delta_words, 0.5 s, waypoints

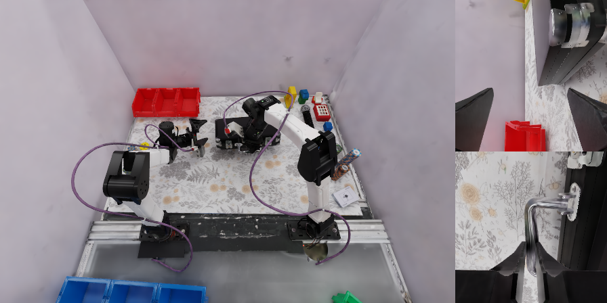R 82 735 445, -38 91 -17, -6 16 99, 10. L -120 716 538, 89 19 41, -1 91 -40, 90. Camera 849, -2 86 51, 100 3 0

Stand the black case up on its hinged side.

R right 11 up 13 near 12 tipnear 3 cw 3 tipright 1 close 10 L right 6 down 7 near 4 tipnear 2 open 1
